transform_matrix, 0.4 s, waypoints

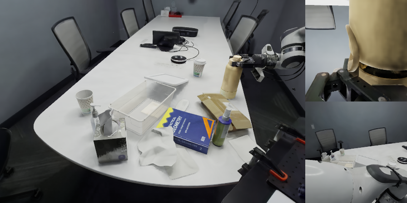R 598 -383 226, 77 64 -9, -64 77 0, 81. Camera 142 573 606, 63 -53 -57, -63 -77 2
matrix: -0.066 -0.640 0.766 0.598 -0.059 0.768 0.637 -0.383 -0.996 -0.004 -0.088 0.226; gripper: 0.081

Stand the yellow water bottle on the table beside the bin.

matrix: -0.017 -0.645 0.764 0.599 -0.044 0.764 0.643 -0.378 -0.999 -0.023 -0.042 0.241; gripper: 0.041
